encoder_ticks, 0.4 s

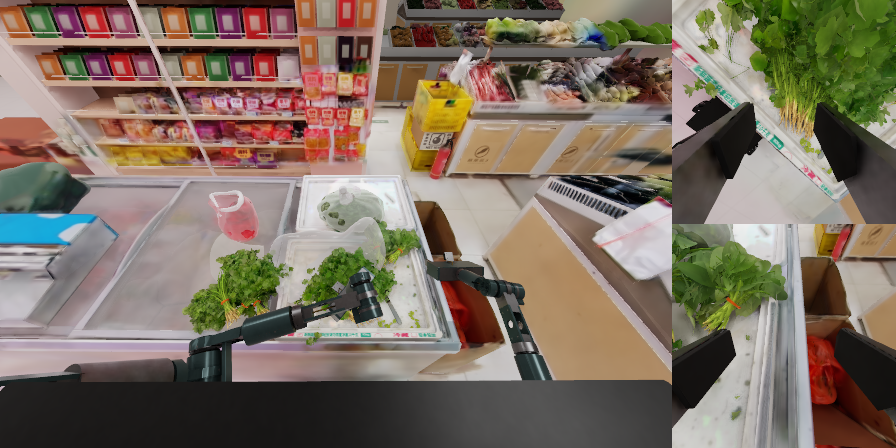R joints -101 78 98 -101 20 46 -9, 587 -403 129, 71 1 -70, 2 -100 0, 80. L joints -105 -114 164 -72 7 99 -123, 415 -34 172, 24 7 -97, 73 -67 14, 47. Torso joints 382. Base. Camera 109 2 893, 66 -1 -75, 0 -100 0
899,2938,3168,898,2272,2577,1943,80,857,751,3915,1229,2123,3174,650,47,382,0,0,2048

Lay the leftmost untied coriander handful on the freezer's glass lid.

899,2938,3168,899,2272,2576,1943,80,857,751,3915,1229,2123,3174,650,46,353,0,0,2048
